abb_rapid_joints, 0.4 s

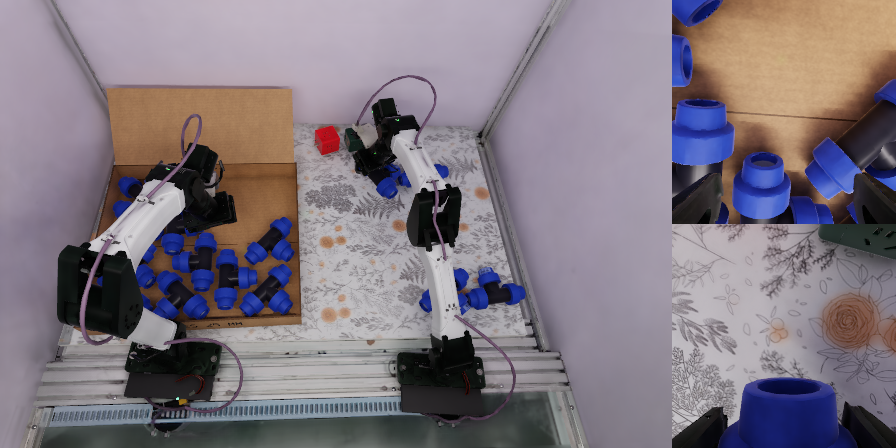R joints 16 151 145 -66 -9 -19, 548 -127 67, 26 23 -94, 59 -81 -3, 56. L joints -10 84 65 -56 5 -26, 295 236 135, 23 -14 -96, 24 -95 19, 63. Camera -182 3 989, 50 -5 -87, 3 -100 7
T_ROB_R: MoveAbsJ [15.8,150.6,145.3,-66.2,-8.9,-18.6], vmax, fine, tool0;
T_ROB_R: g_MoveTo 56.0;
T_ROB_L: MoveAbsJ [-10.5,83.7,64.8,-56.3,5.1,-25.6], vmax, fine, tool0;
T_ROB_L: g_MoveTo 63.1;

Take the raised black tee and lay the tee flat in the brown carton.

T_ROB_R: MoveAbsJ [16.8,139.1,135.5,-58.0,-21.2,-3.2], vmax, fine, tool0;
T_ROB_R: g_MoveTo 39.8;
T_ROB_L: MoveAbsJ [-16.3,76.9,60.5,-45.3,10.6,-41.2], vmax, fine, tool0;
T_ROB_L: g_MoveTo 62.4;
